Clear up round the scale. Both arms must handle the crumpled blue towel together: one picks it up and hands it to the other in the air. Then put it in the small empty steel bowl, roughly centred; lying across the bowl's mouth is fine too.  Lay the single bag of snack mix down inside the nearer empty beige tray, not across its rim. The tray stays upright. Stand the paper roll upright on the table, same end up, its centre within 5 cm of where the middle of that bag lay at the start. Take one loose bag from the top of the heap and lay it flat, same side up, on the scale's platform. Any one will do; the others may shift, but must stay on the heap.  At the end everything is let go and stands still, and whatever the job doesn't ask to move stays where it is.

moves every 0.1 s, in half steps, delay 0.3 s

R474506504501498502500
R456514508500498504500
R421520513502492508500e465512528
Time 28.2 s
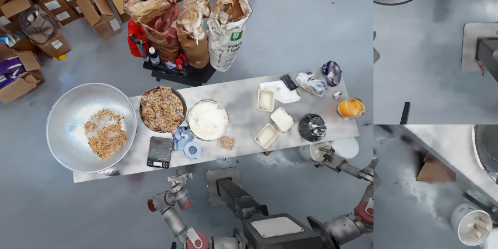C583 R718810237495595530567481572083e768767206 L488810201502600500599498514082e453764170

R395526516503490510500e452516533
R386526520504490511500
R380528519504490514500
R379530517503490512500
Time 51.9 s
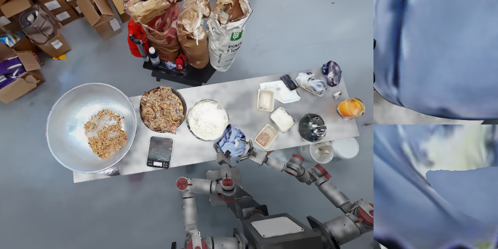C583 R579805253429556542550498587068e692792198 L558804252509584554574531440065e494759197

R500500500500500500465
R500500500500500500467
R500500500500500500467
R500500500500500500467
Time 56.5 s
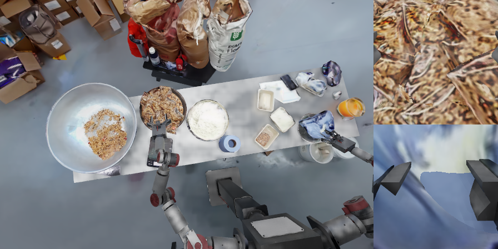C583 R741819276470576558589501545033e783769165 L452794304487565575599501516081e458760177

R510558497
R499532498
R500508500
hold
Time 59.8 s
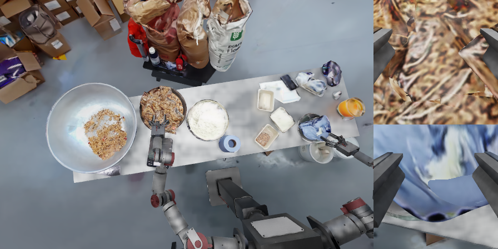C583 R756826268477578558593501537057e784767154 L451810306494565576600501507064e459764176

R514450473499502498510 L504500507500500500460
R505476485500502500506 L503500501499500498460
R502494496 L500500500500500500460
L500502500500500500460
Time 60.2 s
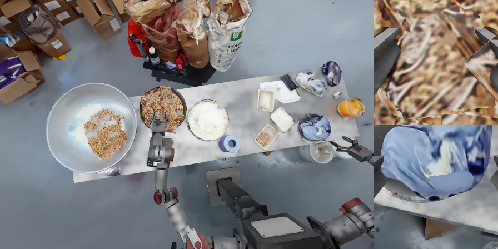C583 R759809261477578558593500537081e786761150 L451812310495564576600501506053e462764179

L500500500500500500460
hold
hold
hold
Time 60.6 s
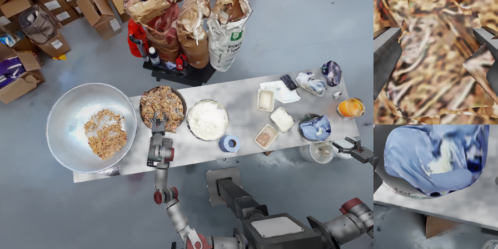C583 R759808260477578558593500536082e786760149 L451812310495565576600500506053e461763178

hold
L499474491
L500448484
L493438450500504500490
L488436418500506500490
L482466389500508500490
L479498372501512502490
L480518363497512502490
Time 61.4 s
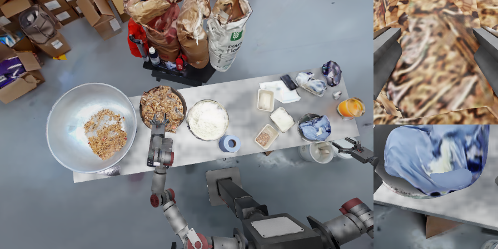C583 R759808260477578558593500536082e786760149 L452801301498565576600500503053e454762170

L478518364497512502490
L478522364498512501490
L480530363497512502490
L483564368492512502490
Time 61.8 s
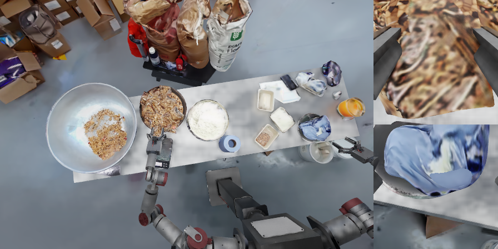C583 R759808260477578558593500536082e786760149 L450799271506563577600500492053e439758141

L485582378494510501490
L488612411495504499490
L493636441495502496490
L502630476
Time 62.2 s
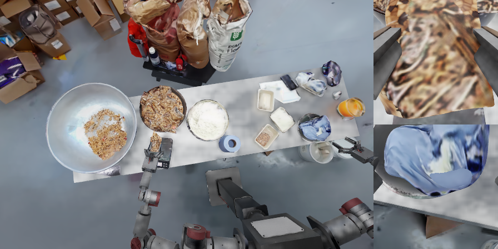C583 R759808260477578558593500536082e786760149 L447807250511564576599502483053e436755120

L502626492
L504596500
L503568501
L504550502
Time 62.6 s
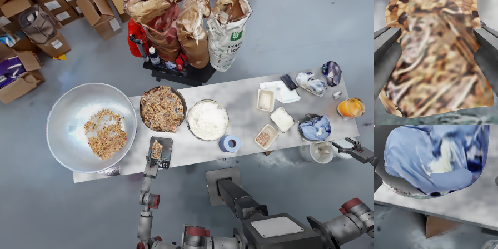C583 R759808260477578558593500536082e786760149 L446834242513565575598501482053e441764112

L501544502
L501540502
L501536502
L501520502
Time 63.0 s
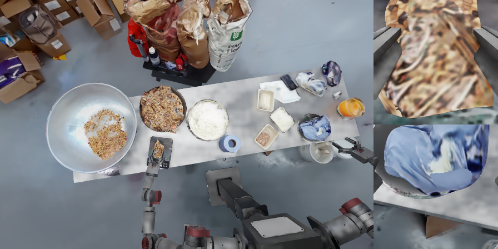C583 R759809260477578558593500536082e786760149 L446846242513565575598501482053e445771114

L501504502
hold
hold
L501500502500500500524
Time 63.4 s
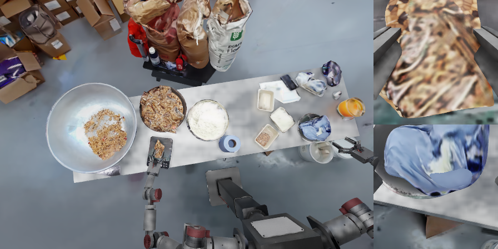C583 R759809260477578558593500536082e786760149 L446851242513565575598500482053e446774115

L501500502500500500524
L500498500500500500520
hold
hold
